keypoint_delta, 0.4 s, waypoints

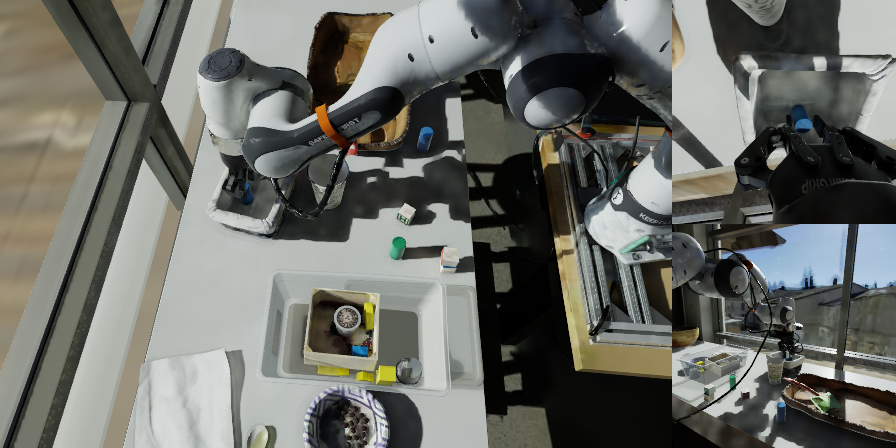R -196 833 522, -8 100 1, -28 -1 -96, 43. Camera 904, 0 89 46, 100 0 0

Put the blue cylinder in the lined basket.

R501499500496500492501500508
